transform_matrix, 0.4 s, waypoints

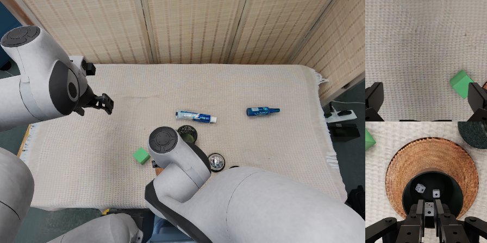R 261 64 113, 0 1 -100, 29 -96 -1, 10. L 393 317 278, -1 0 -100, 10 -99 0, 85. Camera 133 3 876, 37 3 -93, 6 -100 -1
right matrix: 0.957 0.291 -0.001 0.261 0.291 -0.957 0.011 0.064 0.002 -0.011 -1.000 0.113; gripper: 0.010
left matrix: 0.995 0.101 -0.012 0.393 0.101 -0.995 -0.004 0.317 -0.013 0.003 -1.000 0.278; gripper: 0.085

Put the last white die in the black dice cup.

right matrix: 0.957 0.290 -0.007 0.262 0.290 -0.957 0.004 0.061 -0.006 -0.006 -1.000 0.113; gripper: 0.000
